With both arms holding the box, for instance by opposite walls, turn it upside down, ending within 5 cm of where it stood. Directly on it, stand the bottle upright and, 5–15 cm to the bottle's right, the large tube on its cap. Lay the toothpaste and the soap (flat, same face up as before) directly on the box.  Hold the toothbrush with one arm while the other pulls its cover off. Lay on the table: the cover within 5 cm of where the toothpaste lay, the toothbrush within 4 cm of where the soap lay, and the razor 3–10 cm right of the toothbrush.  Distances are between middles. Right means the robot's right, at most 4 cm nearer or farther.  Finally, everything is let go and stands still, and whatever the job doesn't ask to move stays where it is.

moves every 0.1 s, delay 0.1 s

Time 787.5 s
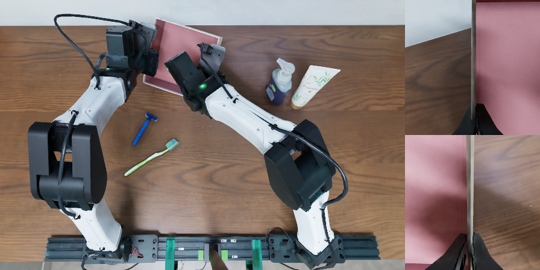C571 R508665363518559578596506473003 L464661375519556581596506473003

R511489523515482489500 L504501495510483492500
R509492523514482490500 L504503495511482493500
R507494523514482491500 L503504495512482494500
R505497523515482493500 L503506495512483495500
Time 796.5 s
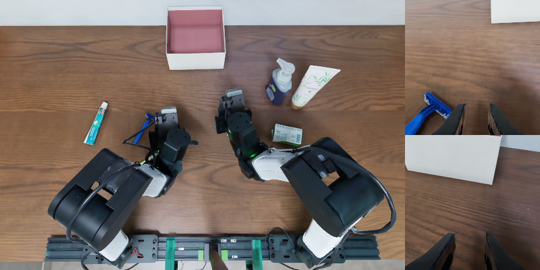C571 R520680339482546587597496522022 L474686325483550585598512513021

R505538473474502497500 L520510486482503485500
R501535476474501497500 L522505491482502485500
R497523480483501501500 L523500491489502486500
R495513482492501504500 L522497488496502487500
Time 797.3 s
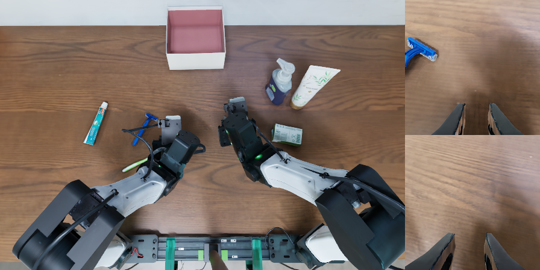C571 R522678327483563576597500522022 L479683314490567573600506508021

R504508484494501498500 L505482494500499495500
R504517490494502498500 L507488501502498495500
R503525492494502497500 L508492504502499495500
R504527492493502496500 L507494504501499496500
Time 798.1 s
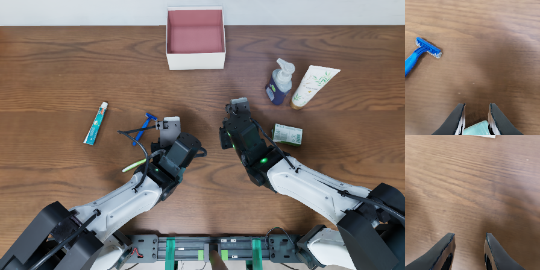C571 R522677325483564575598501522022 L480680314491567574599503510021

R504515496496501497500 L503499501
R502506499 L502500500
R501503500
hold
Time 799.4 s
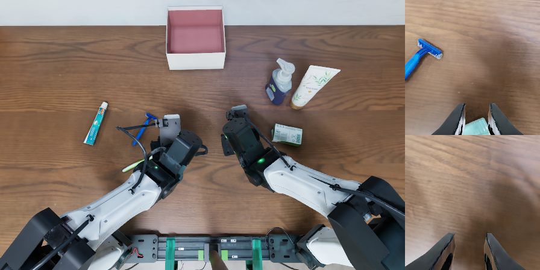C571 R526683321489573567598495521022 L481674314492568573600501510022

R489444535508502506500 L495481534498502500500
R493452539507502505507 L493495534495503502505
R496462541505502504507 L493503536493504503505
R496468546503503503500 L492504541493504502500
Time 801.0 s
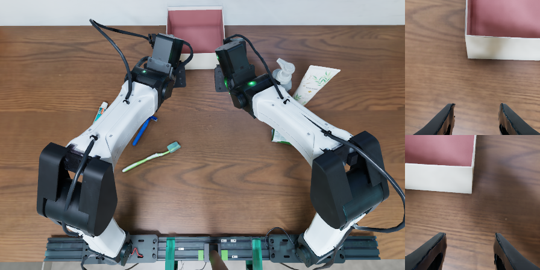C571 R521662362497571570600498507035 L478659359497576565600500505039

R499484534 L491505530497502502500
R498489534502501502508 L492507531498503501505
R497493536502501502508 L492508535498503501505
R497496541502501502505 L491510541498503501500
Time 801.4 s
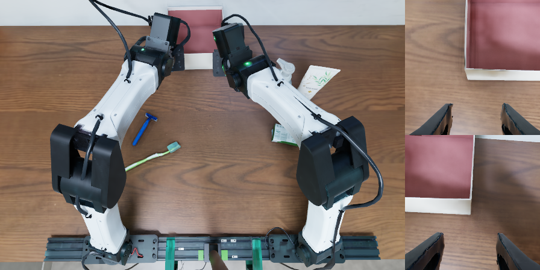C571 R520662374499571570600498504043 L477656372498576565600499503042

R501496532 L490513530497503502500
R502498527501501502500 L491518524498503502500
R501497523502500502500 L493520520498502501500
R500499522503500502500 L493523519498502501500
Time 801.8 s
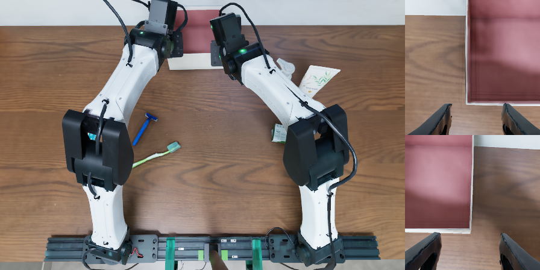C571 R520664380500572570600497503044 L477657379499576565600500502042

R500501519 L492524517497501501500
R501499518502499502500 L491522514497501502500
R501495517503499502500 L491519512
R502493516503499503500 L491518511
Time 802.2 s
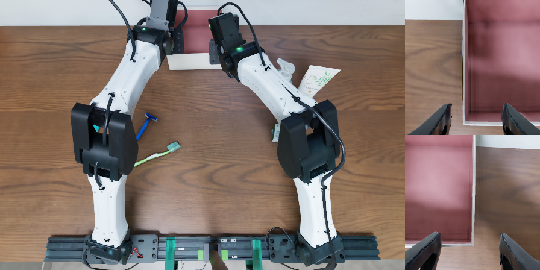C571 R520669383501572569600497502044 L477661384499576565600500501042

R501493516503499503500 L491519510
R501494516503499502500 L490520510
R500494516502499502500 L490521509
R501493513502499502500 L490519507
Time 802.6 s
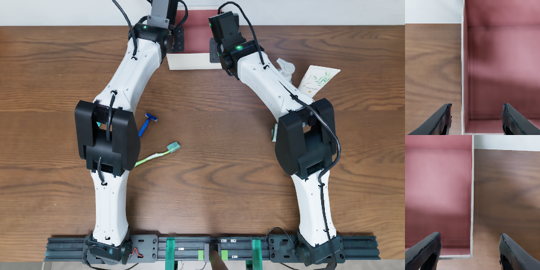C571 R520670385501572569600497502044 L477662386499576565600500501042

R502491510502499502500 L491517504
R502490508502499502500 L491515503
R502490508502499502500 L491514503
R502490508502499502500 L491514503
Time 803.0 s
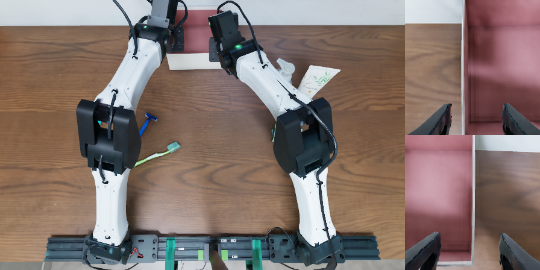C571 R520669387500572570600498501044 L477662387499576565600500501042

R502492507 L491515503
R501497504 L492514501
L496509500
R498502499 L499503500
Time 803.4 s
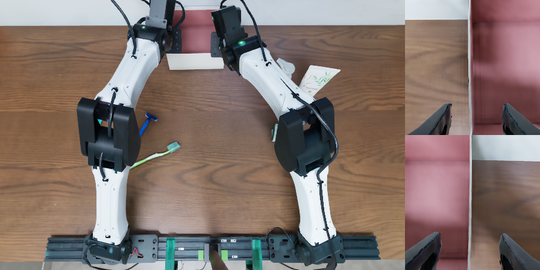C571 R520667388499571571600499502044 L474666387498578563600502501042

hold
hold
hold
R499505506 L499507505
R498510512 L498513510
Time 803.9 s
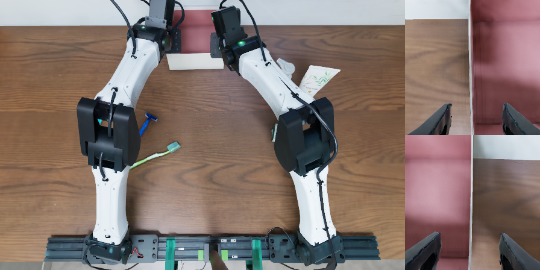C571 R520668388499571571600499502044 L474666387498578563600502501042

R498516517500499500495 L498519515500499500495
R500520519500499500495 L498519517501499499495
R501519519500499500494 L498515518502499499494
R502517518500500500494 L499512518502499499494
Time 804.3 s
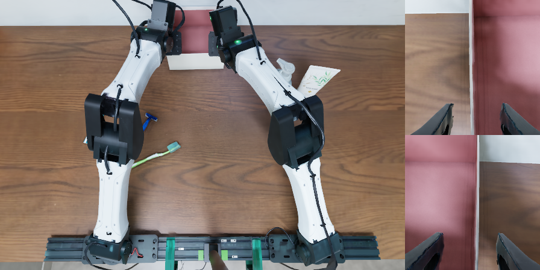C571 R519675395498571570600499503037 L474675392498579562600502501037

R501509511500500500494 L500505514502500499494
R501503506501500500495 L500500508502500500495
R501500502500500500494 L500496503501500500494
R502500501500500500494 L500496502501500500494
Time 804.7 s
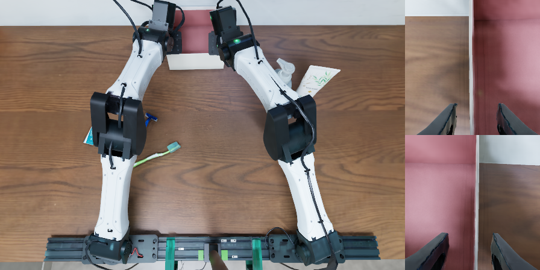C571 R519676397498571571600499503028 L474677395498578562600501501031

R502500501500500500494 L500496502501500500494
R502501501500500500494 L499497501501500500494
R502501501500500500494 L500497501501500500494
R502501501500500500494 L499498501501499500494
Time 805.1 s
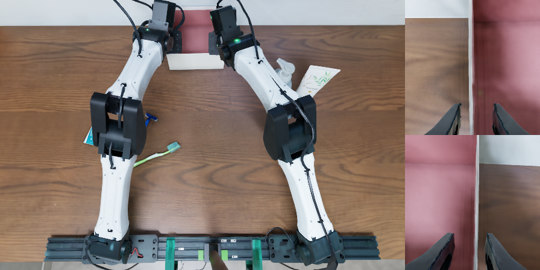C571 R519676397498571570600499504020 L474677395498578562600501501024

R501501500500500500494 L500498501501499500494
R500500500500500500494 L500498501501500500494
R499501500500500500494 L500498501500500499494
R499500500500500500495 L500499500500500499494
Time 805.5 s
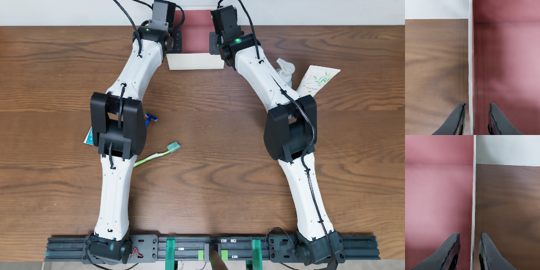C571 R519676397498571570600499503012 L474676395498578563600501501019

R499501500500500500495 L500499500500500500494
R499501500500500500495 L500500499500500500494
R499500500500500500495 L500500499500500500495
L500500499500500500495
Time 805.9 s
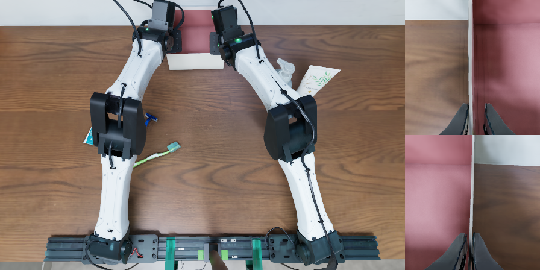C571 R520676397498571570600499503003 L474676395498578563600501501012

L500500499500500500495
L500500499500500500495
R500501500500500500507 L500501499499500500495
hold
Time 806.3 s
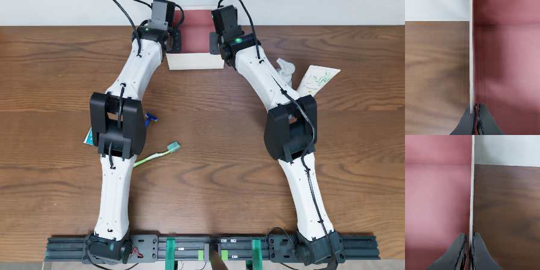C571 R520676397498571570600500503003 L473676395498577563600501502003

hold
hold
hold
R501493494501501500500 L501493493500500500507
R501485489 L501486487501500500500
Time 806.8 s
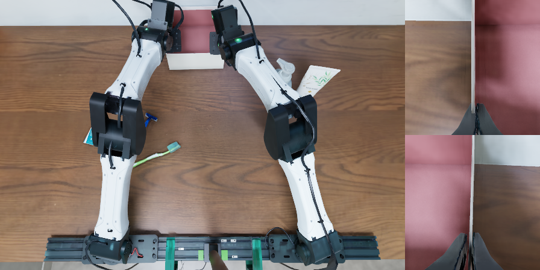C571 R519676397498571571600500504003 L473676395498577563600501502003

R503487474 L501487472
R505488461 L500489460
R507488464 L500489464
R508490463 L503491463
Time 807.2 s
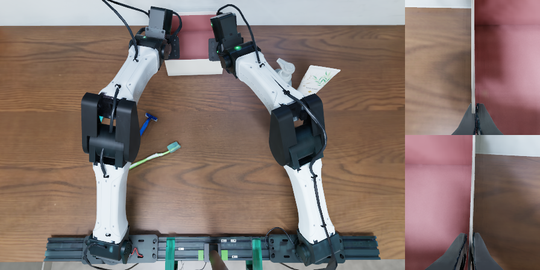C571 R518676388496571571600500506003 L472676385498578563600500503003

R508492460 L505493462
R509493465500503499500 L505494466
R510495463500503499500 L504496465
R508497460500503499500 L504497461500501501500
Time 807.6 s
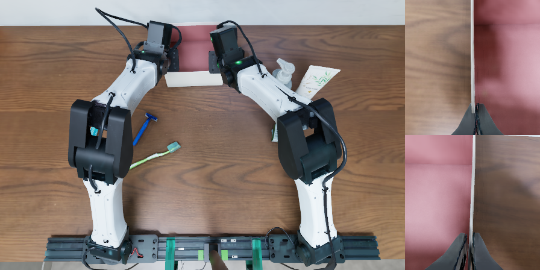C571 R518676378495570571600500506003 L472676375499577564600500502003

R509497464499504499500 L504498465
R508498462499504499500 L503499464
R508499458500504499500 L504500460
R508500463499503499500 L504500464
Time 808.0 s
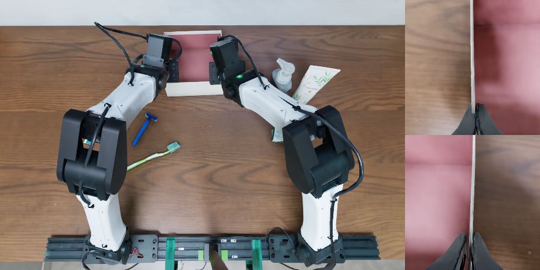C571 R519677367496570571600500506003 L472676364498577564600500502003

R508500464499503499500 L503500465
R507500465499503499500 L504500467
R507501462499504499500 L504501465
R508500471499504499500 L504500474
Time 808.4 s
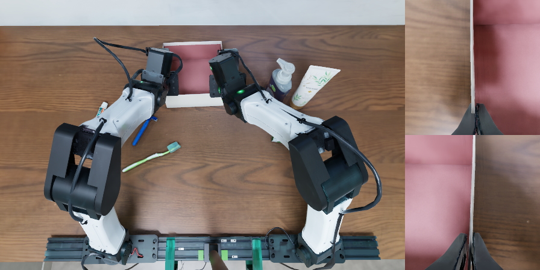C571 R518677359496570571600500506003 L472676356498577564600501503003

R508500480499503499500 L504500483
R508499487499503499500 L504499489
R508499489499503499500 L504499491
R508499489500503499500 L504499491
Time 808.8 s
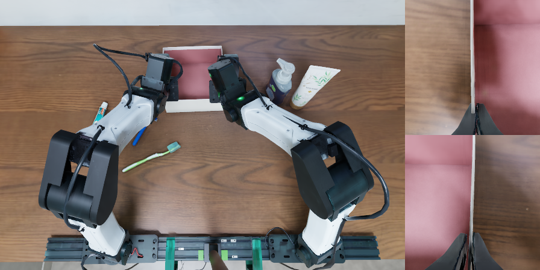C571 R518677357496570571600500506003 L472676354498577564600501503003

R508499489500503499523 L504499491499501500524
R508499489499503499523 L504499491499501500524
R504500491499502500514 L503497496500500500514
R499500494 L502497498
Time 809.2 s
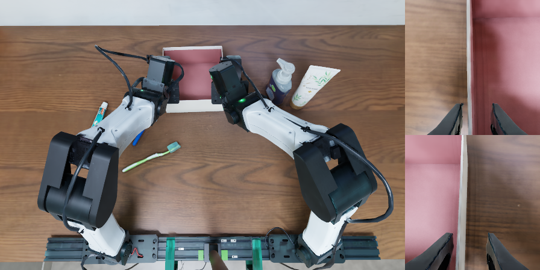C571 R521676356499570571600499502026 L473677352498578562600501501024

R499500494 L501498499
R498500495 L499498500
R497505500494499499500 L499502505497499500500
R496509504491499499500 L499505508493499500500
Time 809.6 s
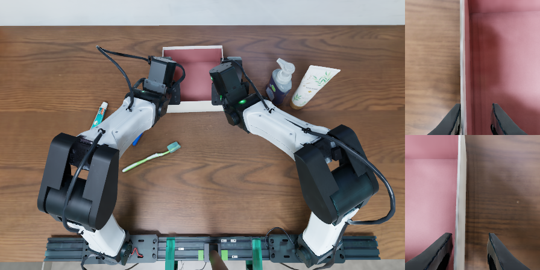C571 R521677354500572570600499502026 L474677351498579561600502501024

R494508509491499500500 L501505513494499499500
R494508514489499501500 L503505517492499498500
R495509514484500502500 L502508514487499498500
R495507514482500503500 L500505515486499497500
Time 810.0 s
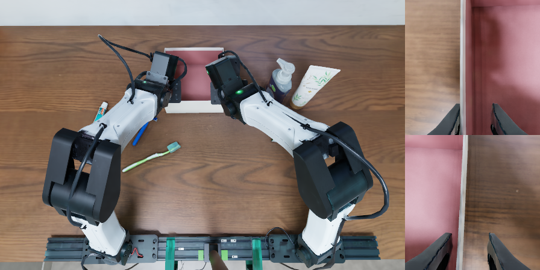C571 R521678353503582557600494503026 L475678351497587550600504499024

R494503516483500505500 L499501517487498496500
R494498518484500506500 L497500516487498496500
R494494521486501506500 L498501516487498497500
R495492522486501506500 L499502515487498497500
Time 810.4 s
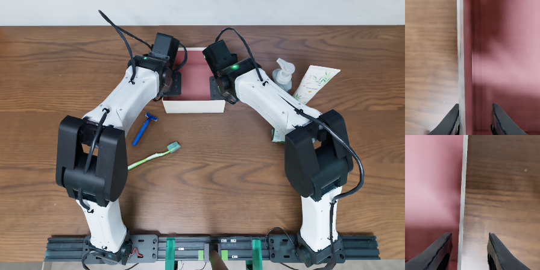C571 R521679352504594535600494505026 L474676352496594534600504499024

R495493521486502506500 L499502515487498497500
R495496520493502506500 L498504514492498496500
R495499519500501507500 L498506514498498496500
R497500514501501505500 L497508509499498497500
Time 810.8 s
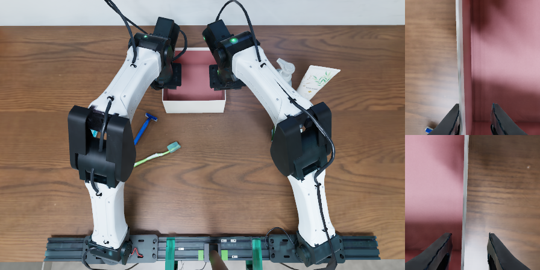C571 R520677354503597522600496505026 L474674354497597524600503500024

R499500513501501504500 L497508507
R500500514502501503500 L497508508
R501502513502501503500 L496508508
R502503510 L496508506
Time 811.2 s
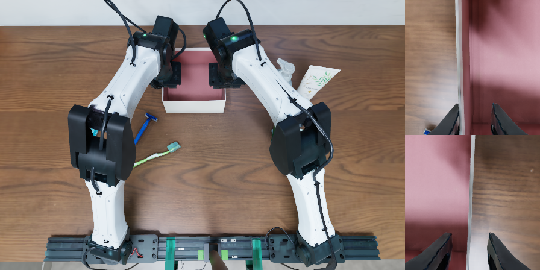C571 R520677355501598522600498504026 L474675355498597523600502500024

R500501508 L497505503
R498500505 L500501502
R498499503 L501499502
hold
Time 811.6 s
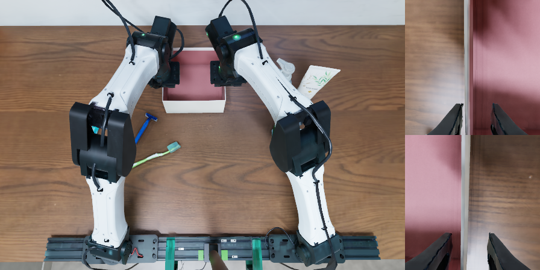C571 R520678357500597523600499503026 L474676356499597523600501501024

hold
hold
hold
hold
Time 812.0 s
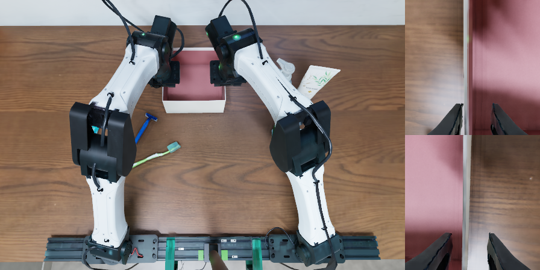C571 R520678358500597523600500503026 L474676356499597523600501501024

hold
R499498504502501500500 L499500505502502501500
R497496508504502500500 L497498511504503501500
R498497507503502500495 L497498510504503501495
R499499503502501499495 L497498507503502501495
R500501500500501499494 L498499504501502501494
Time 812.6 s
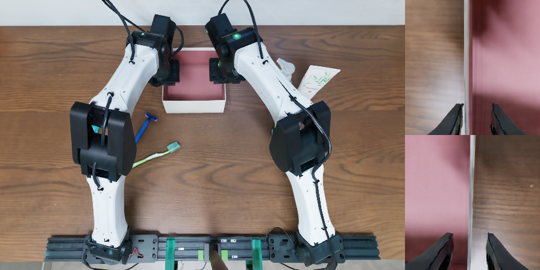C571 R519676360498597526600501503022 L473676358499597525600500501022

R501502500500502499494 L499499503501502501494
R501502499500502498494 L499499502501502501494
R501502499500501498494 L499499501501502501494
R502501500500502498494 L499499501501502501494
